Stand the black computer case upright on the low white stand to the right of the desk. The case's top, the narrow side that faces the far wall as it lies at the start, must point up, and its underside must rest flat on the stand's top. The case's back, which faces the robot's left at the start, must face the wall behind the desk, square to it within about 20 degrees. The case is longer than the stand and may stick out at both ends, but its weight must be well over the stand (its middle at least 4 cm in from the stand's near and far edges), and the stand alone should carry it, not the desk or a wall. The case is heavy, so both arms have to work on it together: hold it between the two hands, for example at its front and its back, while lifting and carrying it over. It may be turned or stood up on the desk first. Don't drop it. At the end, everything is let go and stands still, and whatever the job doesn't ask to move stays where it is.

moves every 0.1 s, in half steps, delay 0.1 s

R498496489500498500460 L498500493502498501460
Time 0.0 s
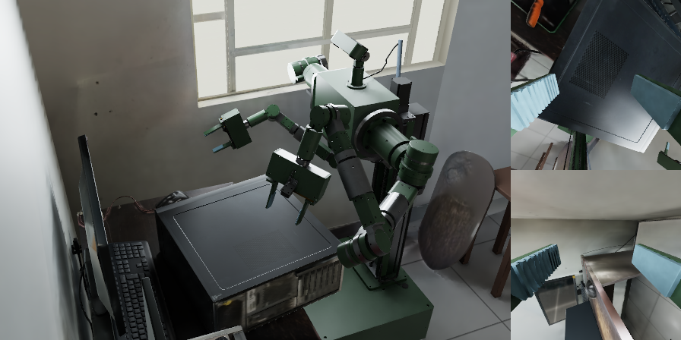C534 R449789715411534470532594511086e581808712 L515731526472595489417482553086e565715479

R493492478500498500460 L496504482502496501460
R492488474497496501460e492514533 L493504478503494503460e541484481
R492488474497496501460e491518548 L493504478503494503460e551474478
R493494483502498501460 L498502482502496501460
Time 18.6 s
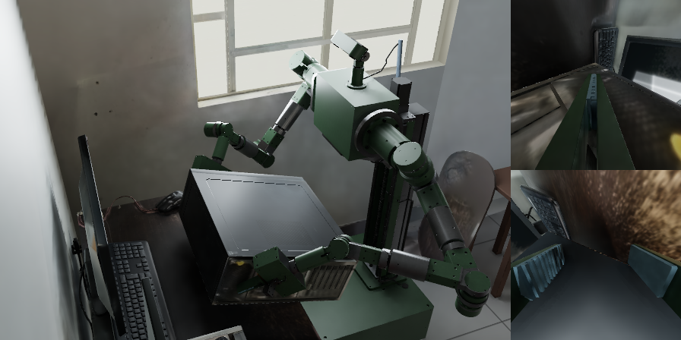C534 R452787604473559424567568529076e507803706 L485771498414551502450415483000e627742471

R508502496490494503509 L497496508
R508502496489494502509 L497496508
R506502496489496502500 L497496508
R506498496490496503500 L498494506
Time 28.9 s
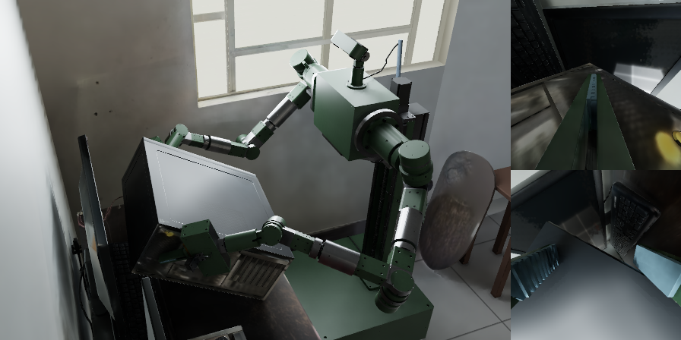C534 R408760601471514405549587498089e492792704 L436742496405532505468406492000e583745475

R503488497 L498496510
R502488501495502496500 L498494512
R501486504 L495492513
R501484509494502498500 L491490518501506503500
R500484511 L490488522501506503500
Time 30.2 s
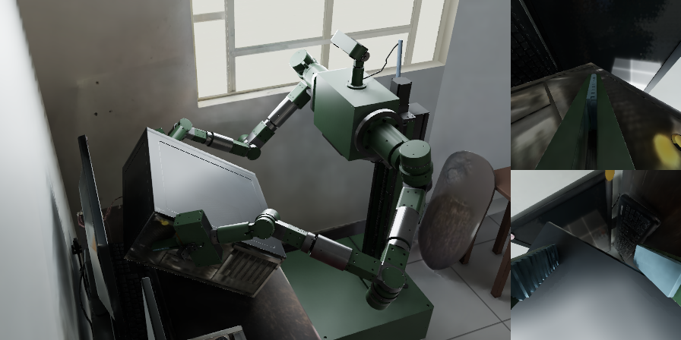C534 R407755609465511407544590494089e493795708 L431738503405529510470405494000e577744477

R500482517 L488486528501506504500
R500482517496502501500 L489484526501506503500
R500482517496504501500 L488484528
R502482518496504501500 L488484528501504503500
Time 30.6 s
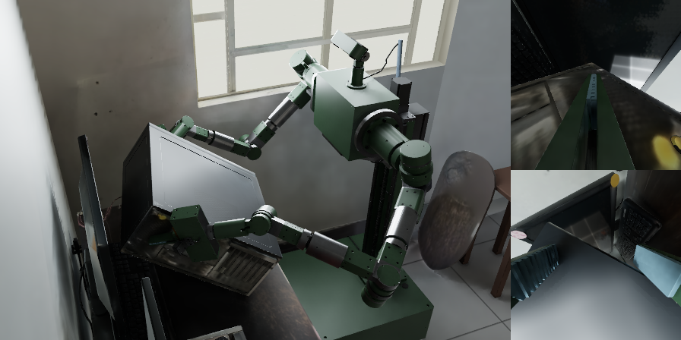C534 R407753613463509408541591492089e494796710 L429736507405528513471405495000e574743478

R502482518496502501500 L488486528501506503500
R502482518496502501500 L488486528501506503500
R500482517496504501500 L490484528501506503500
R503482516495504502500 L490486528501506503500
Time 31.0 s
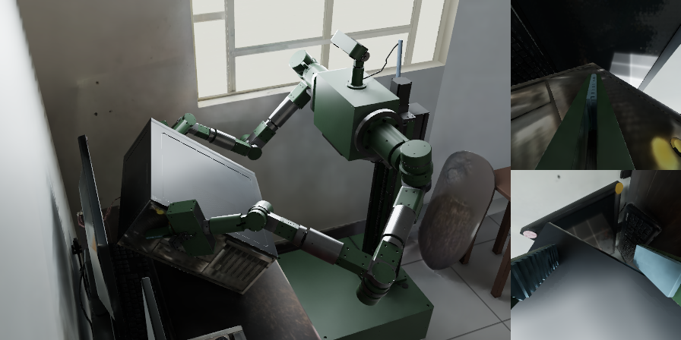C534 R406751617460507409538592491089e494797712 L426734510405528515471404496000e571742479

R503482516495502502500 L489486526
R502482518496502501500 L488484528501506503500
R504482518496504501500 L490484528501506503500
R505482517495504502500 L490486528502506501500
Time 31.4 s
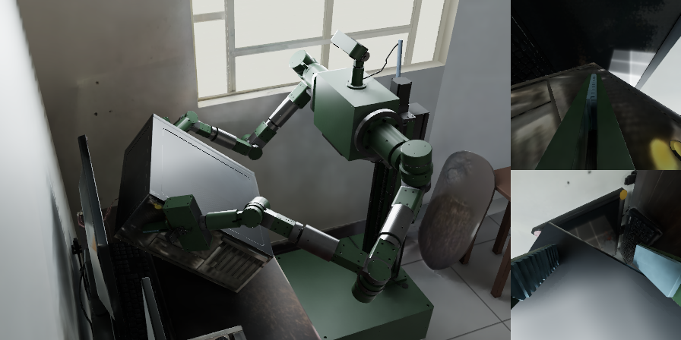C534 R406749621458505410535593489089e495799714 L424731514405527518472404497000e569740480

R505482517495502502500 L490486528
R504482518495502502500 L491484526501506503500
R504482518495504502500e507504498 L492484529501506503500
R505482517e508504496 L492484529502506501500
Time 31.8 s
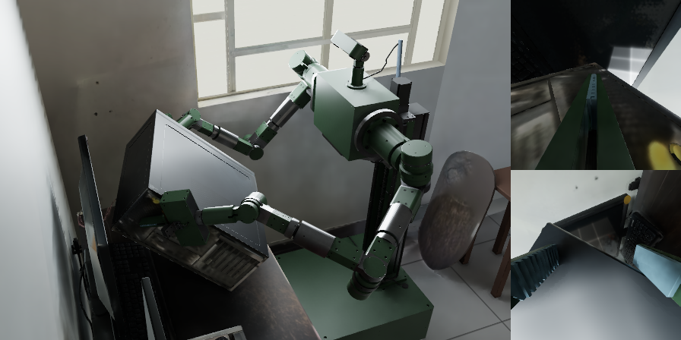C534 R407747625455503411531594487088e496800716 L422729517406527520472404497000e566739481

R505482517495502502500 L492486529502506501500
R505482517495502502500 L492484527502506501500
R507482515494502504500 L492484527
R507480515494502504500 L492484529500506500500
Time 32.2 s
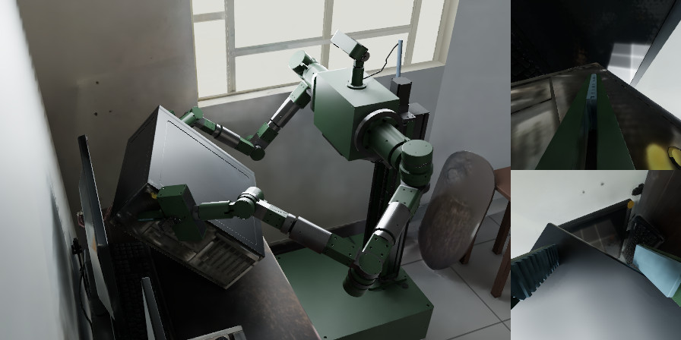C534 R407745629453500412527595486088e498801716 L420728521407527523471404498000e563737482

R509480516494502504500 L494484530500506500500
R509482516494502504500 L496482528502506501500
R509480516494502504500 L496484528502506501500
R510482514494502506500 L497484526502506501500
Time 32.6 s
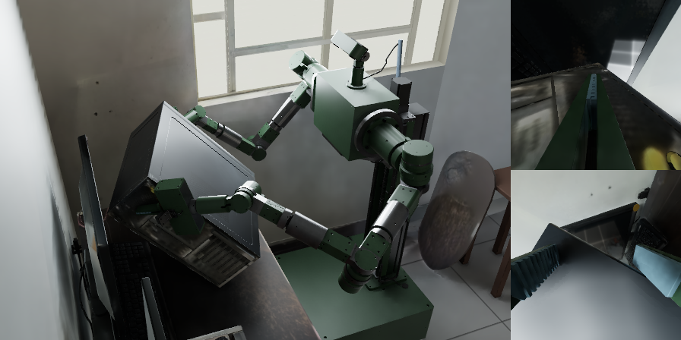C534 R408742632451497413522596484088e500802718 L419725525407528525471404499000e561735483

R512482513494500506500 L501484526503506499500
R513482511494500506500 L504482525
R514482509494498506500 L505482523500504500500
R514484507494498506500 L508484520500506500500
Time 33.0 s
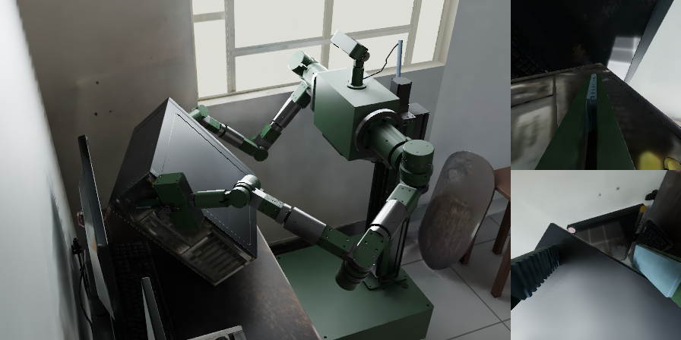C534 R410739635450491414516597481087e501804720 L419723528408529528470405500000e559733484

R514484503494498506500 L511486517
R513486500494498504500 L510488514
R510490497 L509490512
R508494496 L507492511503502499500
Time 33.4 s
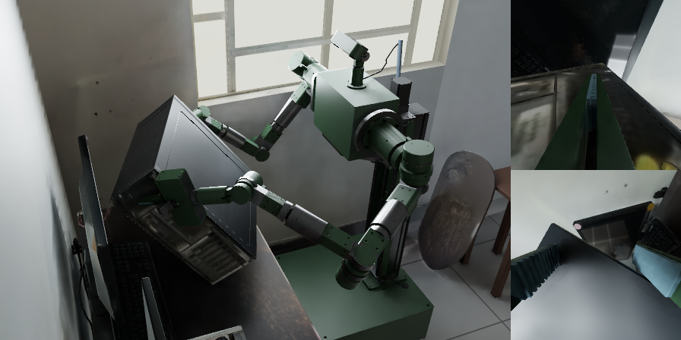C534 R412736637451486414512597478087e503805720 L421721529409529529469405500000e560732483

R507494498497498501500 L505492510
R507494498 L503492510
R505496498 L502496511
R503498497 L502496511
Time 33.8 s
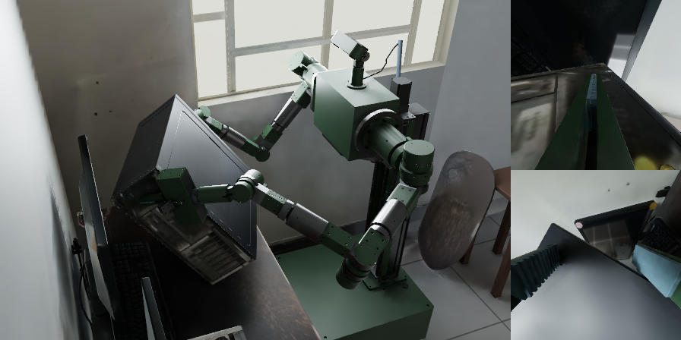C534 R412735637452485414511597477087e503805721 L421720529409530529469405500000e560732483

R503496497 L500494511
R503496497 L500496511
R505496498 L501496509
R505498498 L501496509
R503498497 L500496511
R503496497 L500494511
R503496497 L501494509
R503498497 L501496509
R503498497 L500496511
R505496498 L500494511
R505496498 L501494509
R506496496496498499500 L505494510
R508494496496496501500 L509492512
R512490496495496502500 L514490509
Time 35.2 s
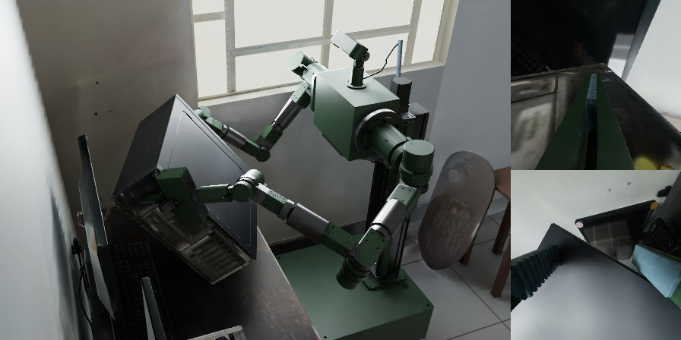C534 R412735637452484414510597477086e503805721 L422720529409530529469405500000e560732483

R515490495496496505500 L516488510
R518488496495496507500 L518488509501502498500
R518488496495496507500 L520486509
R519488494494496506500 L522486510
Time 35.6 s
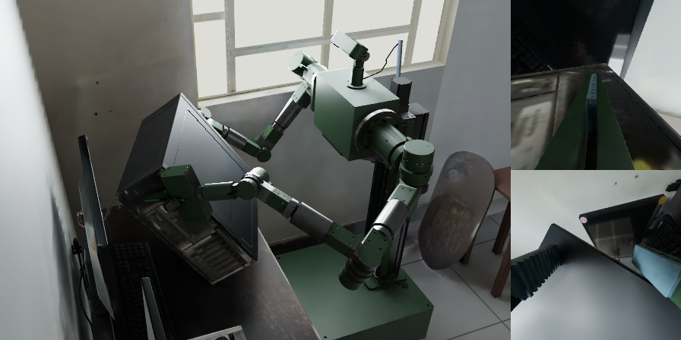C534 R415733636455479413506596474086e505806721 L425719529410531529468405500000e562731482

R519488494493496508500 L521486507503502499500
R519490494495494509500 L520486509
R518490496495494507500 L520488509
R518490496495494507500 L521488507
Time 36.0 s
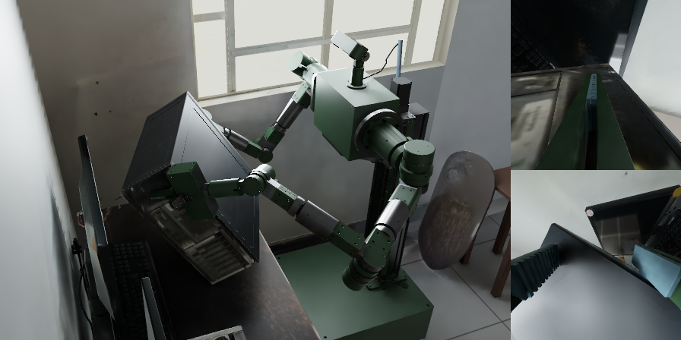C534 R418730636458473413501595470086e506807720 L429717530410532529467406500000e564730480

R519490494495496507500 L522488510501500498500
R519492494495496507500 L521488507
R519492494495494509500 L521488507
R519490494495494509500 L522488510
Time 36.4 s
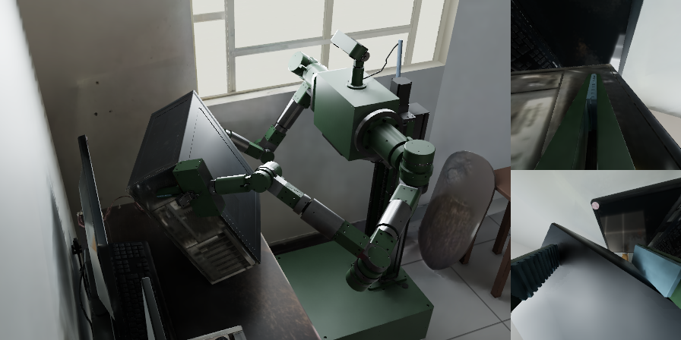C534 R422728636462467413496594466086e508807720 L433715530410533529465406500000e567729479

R519492494495494509500 L523488508503502499500
R521492495495494509500 L521488507
R521492495495494507500 L520488509
R519492494495494507500 L523490508
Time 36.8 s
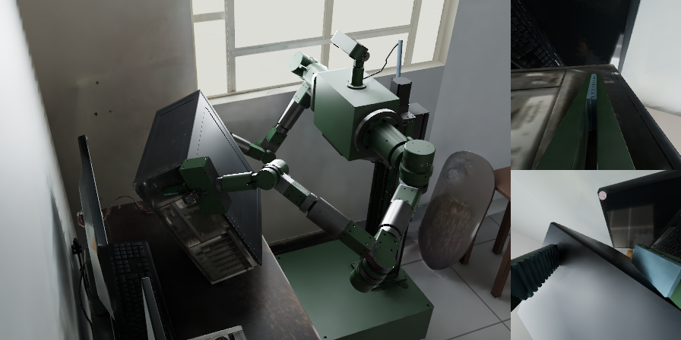C534 R425726635468461413493592462086e509808718 L438714530411534529464407500000e569728477

R522494493495494509500 L523490508503502499500
R521494495495494509500 L523490508
R521492495497494509500 L524488509
R522492493497494509500 L524490509
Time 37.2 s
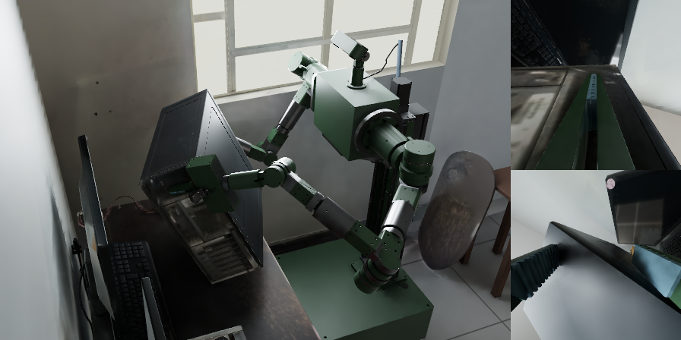C534 R429724635474456414489590458086e511808716 L442713530411535529464407500000e572728476

R522494493497494509500 L523490506
R522494493495494509500 L525490507
R524494494495494509500 L524490509503502499500
R524494494497492509500 L524490509
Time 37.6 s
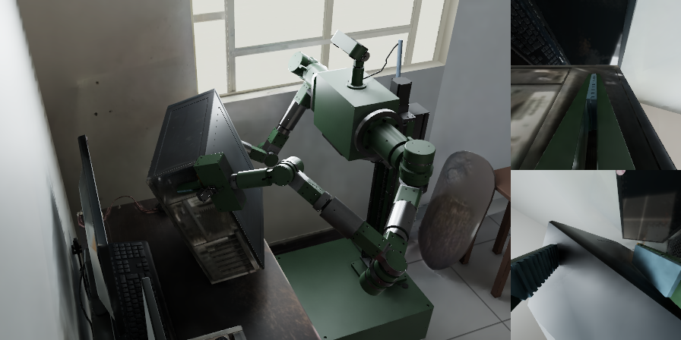C534 R434722634480451415485587454086e512808714 L447712530411535529463407500000e576728475

R524494494497492509500 L525490507
R524494494497494509500 L525492507
R524496494497494509500 L527492508
R524494494497492509500 L527492508
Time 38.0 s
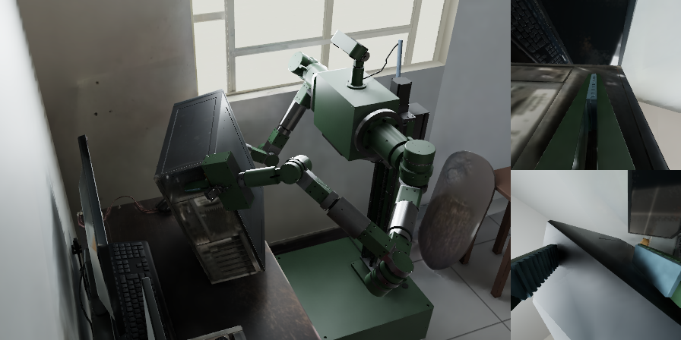C534 R438720634488447416481584450087e512807713 L452711530411536529463407500000e579728473

R524494494497492508500 L527492508
R524496494497492508500 L527492508
R525496494495492507500 L527492508
R526496492497492508500 L527494508
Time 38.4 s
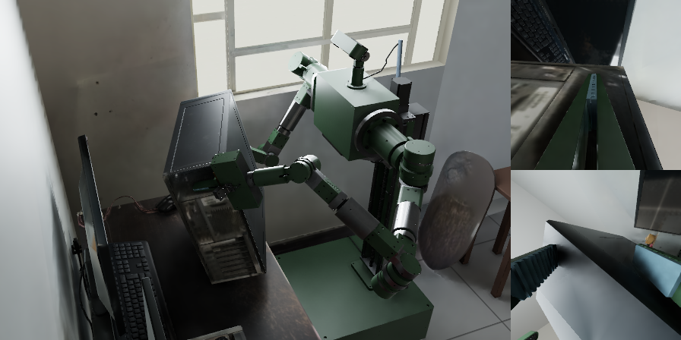C534 R443719633496444417477581446088e512807711 L458710530411536529462407500000e583728472

R526498492497492508500 L527494508501502503500
R528496493497492508500 L530494506502502505500
R530496494498490506500 L530494506
R528498493500490506500 L530496506
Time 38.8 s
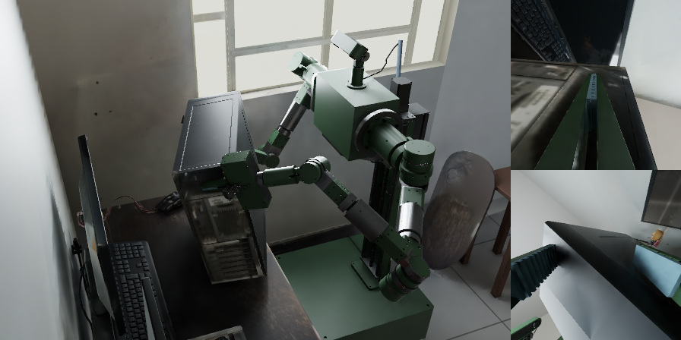C534 R448717633504442419474578443088e512806710 L464710530411535530464407500000e588729471

R528498493500490506500 L530496506502500505500
R530498494500492506500e505498487 L528496506502500505500
R527498495500492506500e507498488 L528496506502502505500
R517500495499494502500 L517496506
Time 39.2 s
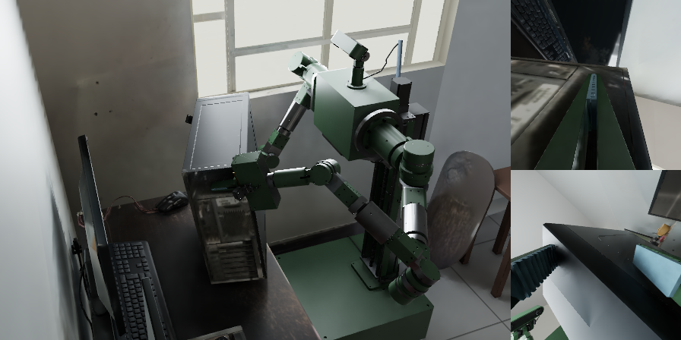C534 R454717632511441420472576441089e512806708 L469710530410533529466406500000e594730469

R517500495499496502500 L515496505
R521500495501494503500 L519496507502502505500
R519500494501494503500 L519496507
R517500495501496503500 L517496506
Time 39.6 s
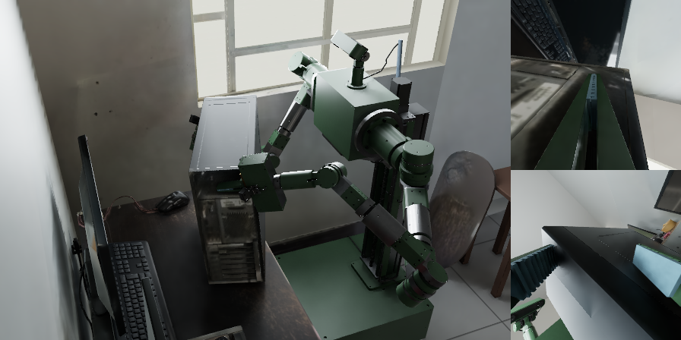C534 R458716632516441421470574439089e513806707 L473711530410531530468405500000e598732469

R516500497 L517496506502500505500
R516500497501496503500 L515496505
R512502496 L512496507
R512502496502496501500 L511496506503502503500
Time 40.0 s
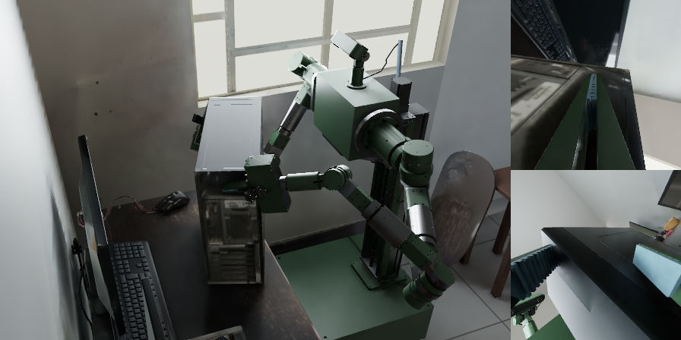C534 R461716632519442421469573439089e513806707 L476711529409529529469405500000e602733469

R512500496 L511496506502502505500
R510500497503496499500 L511496504
R508502496501496498500 L511494506
R510502497 L511494506501502504500
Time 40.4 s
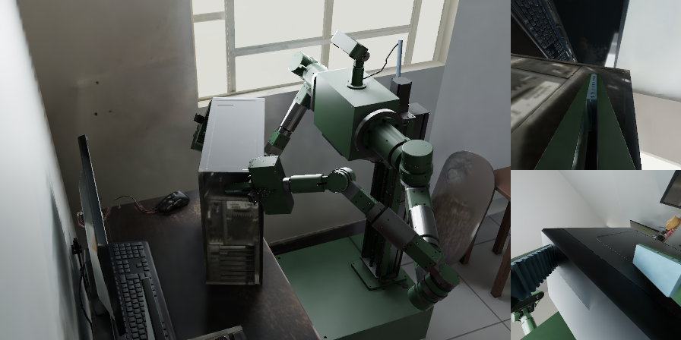C534 R462716632520442421467572439089e513806708 L478711529409528529471404500000e605733468

R510500497502498501500 L509496505
R508500496 L506496506
R508502496 L504496506
R508502496 L507496505503502503500
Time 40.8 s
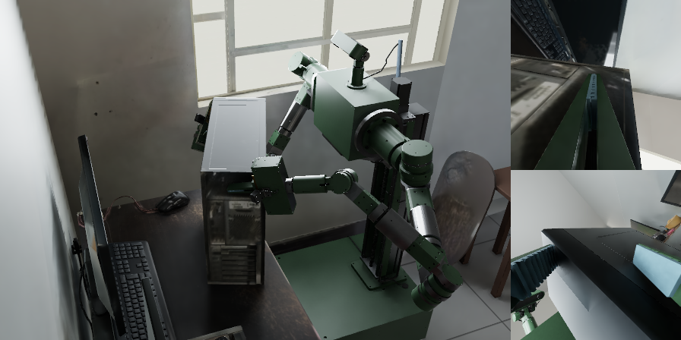C534 R463716632521442421468572439089e514806708 L479711529408527530472404500000e607734468

R508502496502498501500 L507496505
R506502496 L507496505
R508502496 L506496506
R507502498 L504498506501500503500
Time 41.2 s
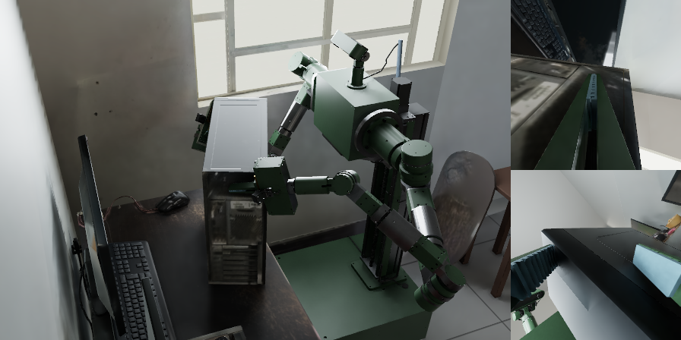C534 R464716632521442421467572439089e514806708 L480711529408525530473404500000e609734468

R508502496501498503500 L504496506
R508502496 L505496504
R508502496 L507498505501502503500
R508502496 L507498505
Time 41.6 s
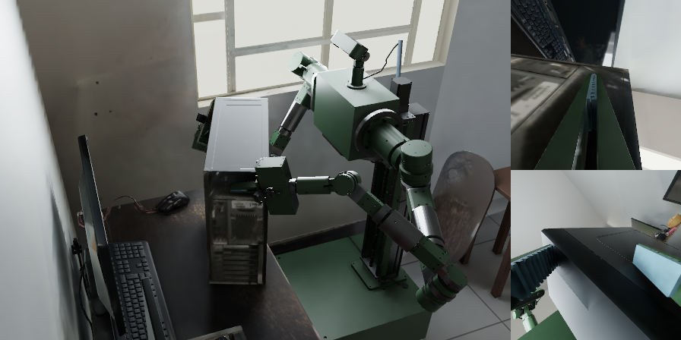C534 R465716632522443421467572439089e514806708 L481711530408524530475403499000e610734468

R508502496 L505500504
R508502496 L505500504501500503500
R505502498501498503500 L505498504
R505502498 L503498503
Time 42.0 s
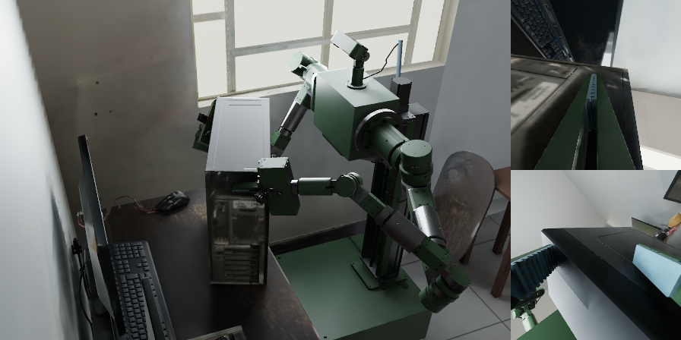C534 R466716632523443421467572439088e514807708 L482711530407523530476403499000e611735468

R505502498 L502498505
R503502497 L501498504
R503502497 L501498504
R503502497 L501498504
R503502497 L501498504
R501502496 L502498505
R503502497 L502498505
R503502497 L501498504
R503502497 L501498504
R503502497 L501498504
R503502497 L501498504
R503502497 L501498504
R504502499 L498498506500504500500
R506502500500502500500 L495498507
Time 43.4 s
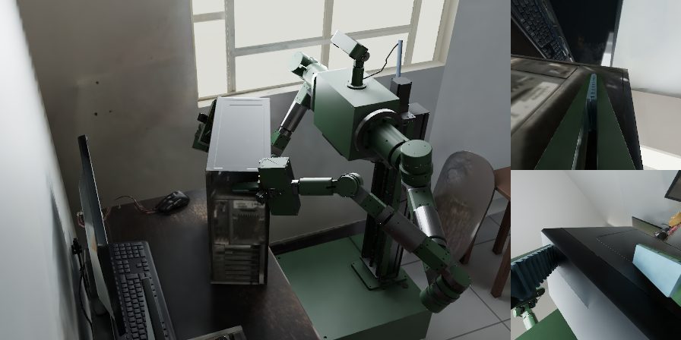C534 R466716632523443421467571438088e514806708 L482711530407523530476403500000e612735468

R509504503500504500500 L492498510502504501500
R511502506500506500500 L491498512501506503500
R512502509502506501500 L489498513502508501500
R514502509502508501500 L486498514502510501500
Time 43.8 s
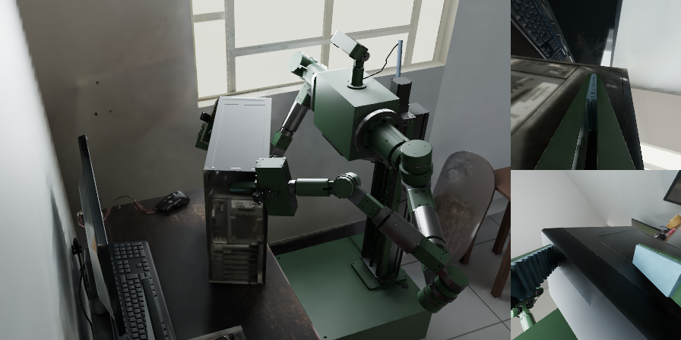C534 R468716633521443421465571439088e517808709 L480711530408522533477403501000e610735468

R514504509502508501500 L486498516502510501500
R514502509500508500500 L486498516502508501500
R514502509500508500500 L486498516502508501500
R514502509500508500500 L488498517502510501500
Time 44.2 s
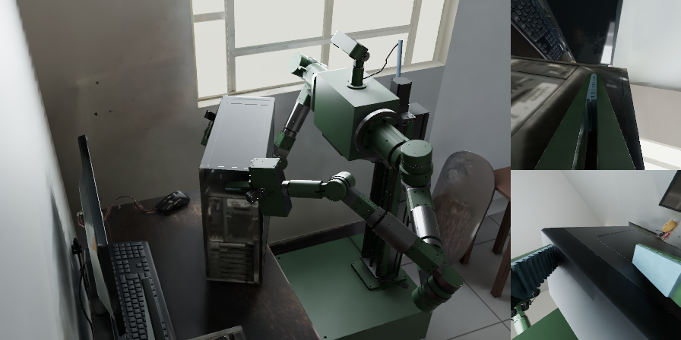C534 R471716636516443419462572442087e521810710 L477711532410522538477403502000e606735469

R512502509500508500500 L488496517502510501500
R512502509502506501500 L486496516502508501500
R512502509502506501500 L486496516502508501500
R512502509500508500500 L488498517501508498500
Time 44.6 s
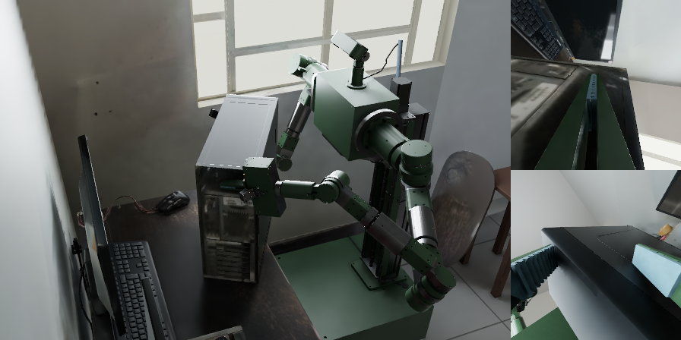C534 R473716638512443419458572444087e526812712 L474711535413522543477403503000e603735469

R512502509500508500500 L488498517503508499500
R512502509500508500500 L487496519502510501500
R512502509500508500500 L487498519502510501500
R512502509502506501500 L487498519502508501500
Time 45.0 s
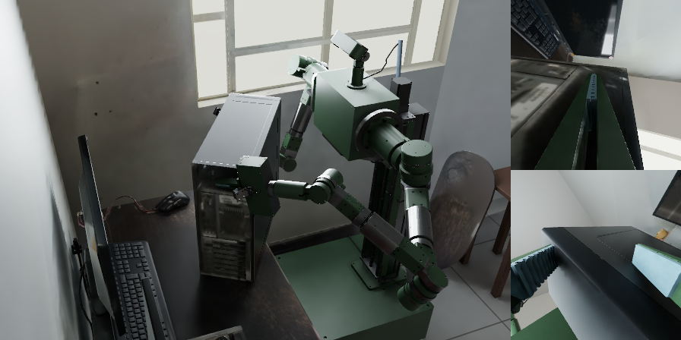C534 R476716640507443418455571446087e531813713 L471711537415522548477403505000e598735469

R512502507502506501500 L488498517502508501500
R511502506501508498500 L488498517503508499500
R511502506501508498500 L487498519503508499500
R511502506502506501500 L487498519500508500500
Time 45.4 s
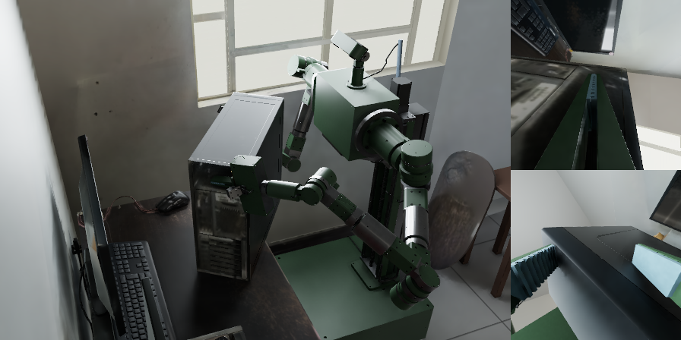C534 R478716642503443418452572449087e536814714 L468711539418522552477403505000e594736470

R511502506502506501500 L487498519500508500500
R510502508500508500500e529502496 L487496519502508501500
R511502506500508500500e530502494 L489498519503508499500
R511502506500506500500 L489498519503508499500
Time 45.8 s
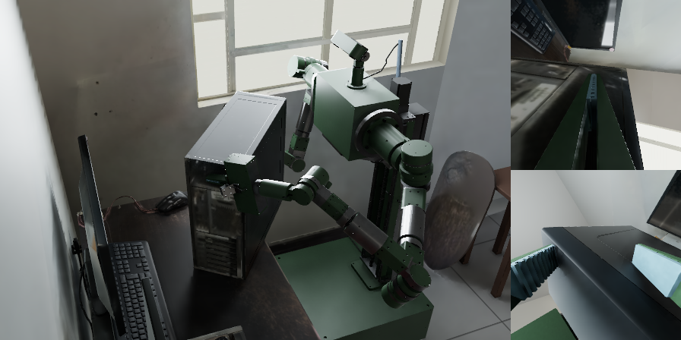C534 R481716644499444417450572452087e540815714 L465711542420522556478403507000e589736471

R506502502 L495498515502506501500
R506502502500504500500 L495498513502506501500
R507502505 L493498514501506498500
R506502502501504498500 L493498514
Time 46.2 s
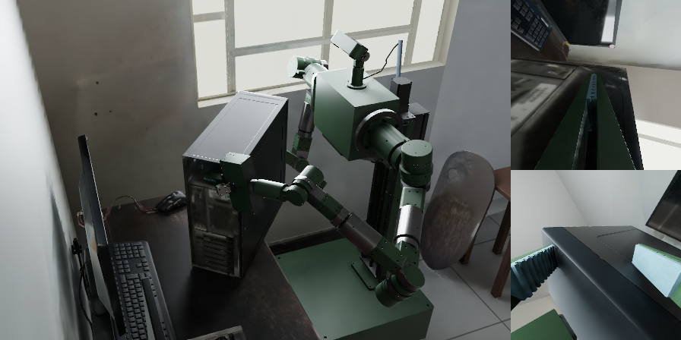C534 R482716645497443418448571453087e544815714 L463711544423522559478403508000e586737472

R506500502500504500500 L495498513502504501500
R506500502502504501500 L495498513502506501500
R506502502 L495498513502506501500
R504502501500504500500 L496498511
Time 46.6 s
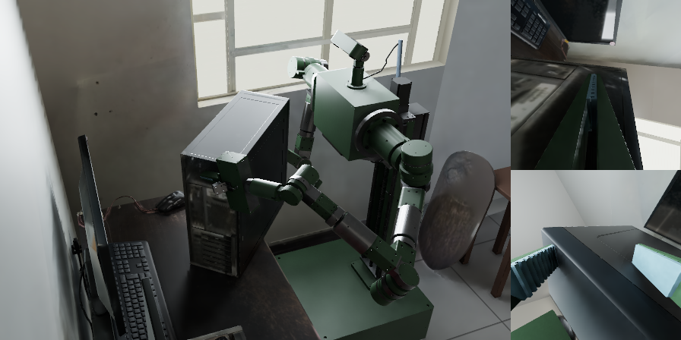C534 R483716646494444418447572455087e547815715 L461711545424522561479403508000e583737473

R504500501 L498498512501504498500
R504500501 L498498512
R504502501500502500500 L498498512502504501500
R504502501 L498498512
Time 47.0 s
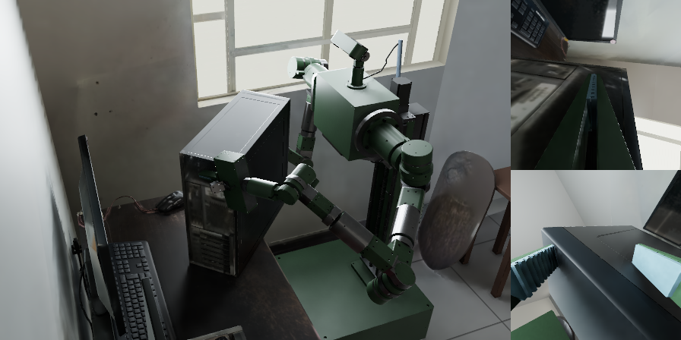C534 R484716647493443418446571456087e548815715 L460711546425522563479403509000e581737474

R504500501500502500500e505502510 L498498510503504499500
R502502501503504499500 L498498510
L499498508
R503502499 L499498508
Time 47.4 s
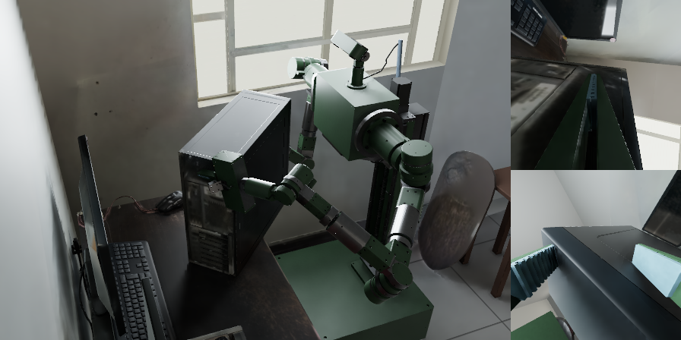C534 R485716647491444418445572457087e550816717 L459711547426522564479403508000e580738474

L499498508500504500500
R502500501 L499498508
R502500501500502500500 L500498511
R502502501 L500498511
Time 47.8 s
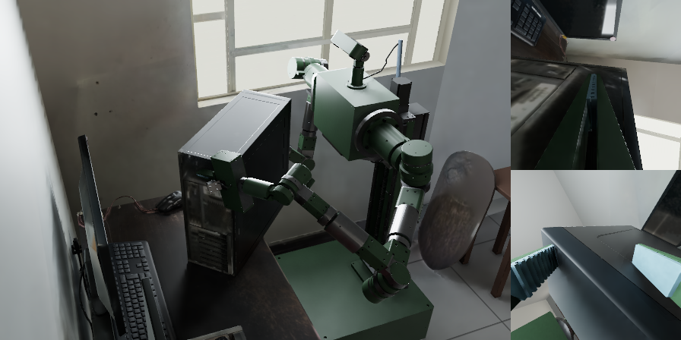C534 R485716648490444418445572457087e550816717 L459711547427522565479403509000e579738475

L499498508
R503500499 L499500508503504499500
R503500499500502500500 L498498510
R502502501 L500498511
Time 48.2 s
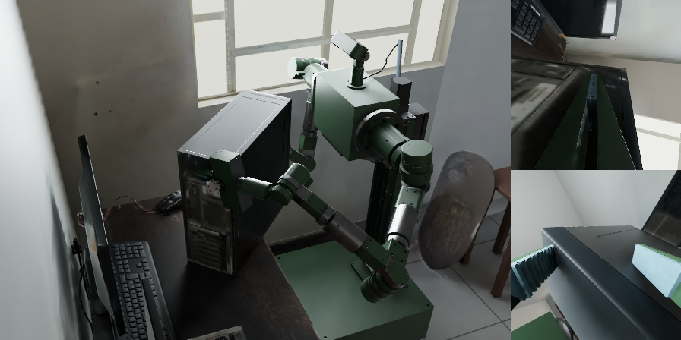C534 R485716648490444418445572458087e551816717 L458711548428522565479403509000e578738475

L501498509
L502498507
L502498507
L502498507
L504498506
L504498506
L502500507
L502500507
L504498506
L504498506
L502498507
L502498507
L502498505
L502498505
R499502508 L501500503
R498504516 L498500495
